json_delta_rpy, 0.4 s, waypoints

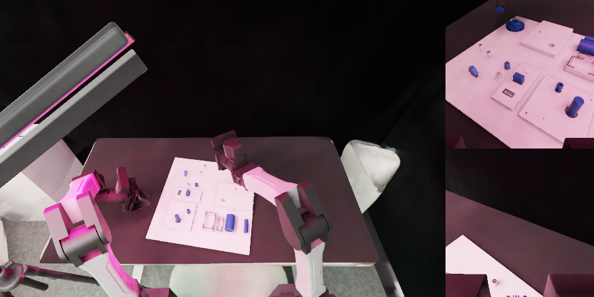R 504 8 118, 80 41 -43, 45 -89 0, 12. L 347 286 76, 33 -82 -48, -93 -37 0, 28. Camera -89 2 882, 65 -1 -76, -3 -100 -1

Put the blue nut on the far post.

{"right": {"position": {"x": 31.5, "y": 54.2, "z": -15.0}, "rotation": {"roll": -1.9, "pitch": 3.6, "yaw": 3.5}, "grip": 0.00}, "left": {"position": {"x": 0.6, "y": 0.1, "z": -0.1}, "rotation": {"roll": 0.2, "pitch": -0.3, "yaw": 0.0}}}
